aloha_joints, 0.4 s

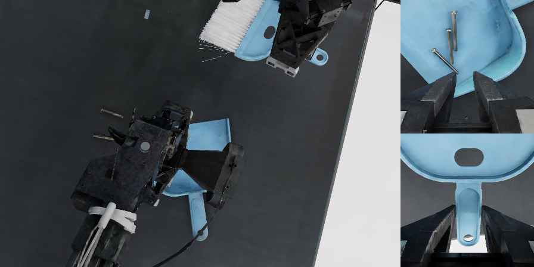R joints 40 -7 40 6 53 139, -194 -253 93, -9 2 -100, -24 -97 0, 24. L joints -4 34 -11 0 68 91, -33 -21 43, 1 3 -100, 9 100 3, 16. Camera -109 8 693, 5 -13 -99, -96 -27 -1
[-0.070, 0.598, -0.184, 0.000, 1.181, 1.592, 0.23, 0.691, -0.129, 0.703, 0.099, 0.918, 2.434, 0.35]

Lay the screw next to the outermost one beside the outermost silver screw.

[-0.180, 0.590, -0.214, -0.001, 1.187, 1.519, 0.24, 0.691, -0.129, 0.703, 0.099, 0.918, 2.434, 0.00]
